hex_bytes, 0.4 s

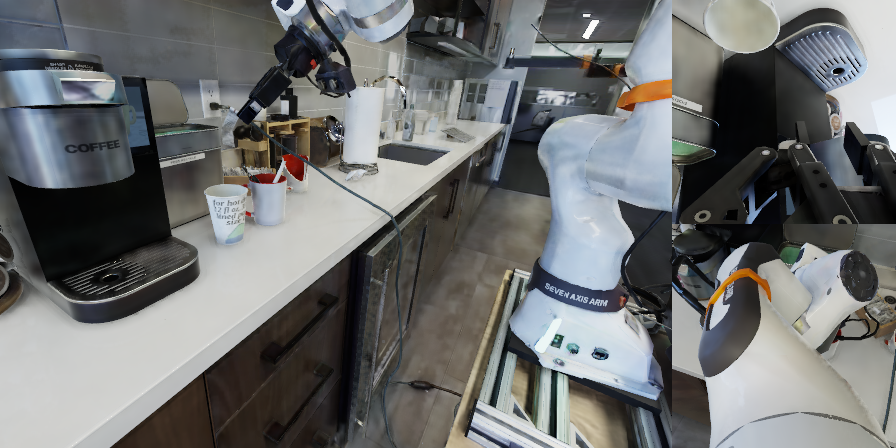R -156 66 603, -62 74 -27, 36 -5 -93, 32. Camera 342, 2 41 91, 100 -6 0

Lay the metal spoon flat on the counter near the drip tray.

96061180D76A849738A1E
